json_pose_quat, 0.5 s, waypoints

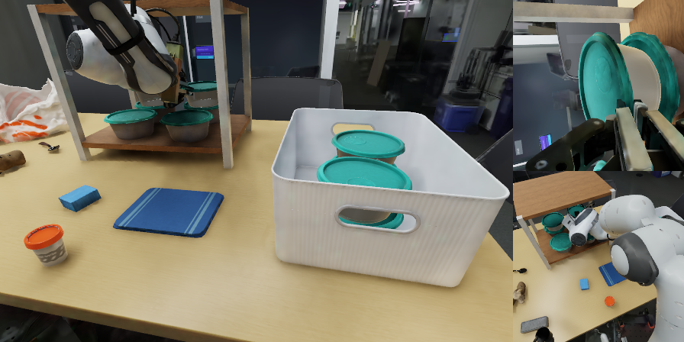R 742 367 177, 91 15 -38, -38 -6 -92, 12. Camera 174 -316 338, 71 54 -46, 59 -80 -2
{"arm": {"position": [0.742, 0.367, 0.177], "rotation": [0.425, -0.634, 0.538, -0.359], "gripper": 0.012}}

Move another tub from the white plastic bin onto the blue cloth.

{"arm": {"position": [0.742, 0.367, 0.175], "rotation": [0.425, -0.635, 0.537, -0.359], "gripper": 0.034}}
